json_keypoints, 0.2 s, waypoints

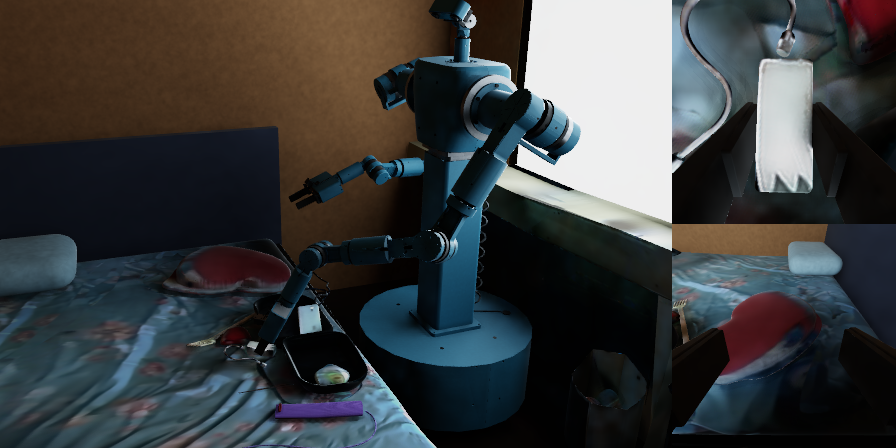R 375 -418 240, 92 1 -38, 1 -100 1, 72. L 650 166 43, 39 -24 -89, -52 -85 0, 31. Camera 988 1678 951, -32 -88 -34, -94 34 0
{"right": {"points": [264.4, -418.4, 285.9, 374.7, -371.6, 239.4, 375.8, -463.5, 240.5]}, "left": {"points": [603.3, 195.5, 149.5, 636.8, 144.4, 43.1, 663.6, 188.4, 42.9]}}

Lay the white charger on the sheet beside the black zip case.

{"right": {"points": [264.4, -418.6, 285.9, 374.7, -371.8, 239.4, 375.9, -463.8, 240.6]}, "left": {"points": [603.3, 195.0, 139.7, 638.0, 146.2, 33.0, 662.4, 186.6, 32.9]}}
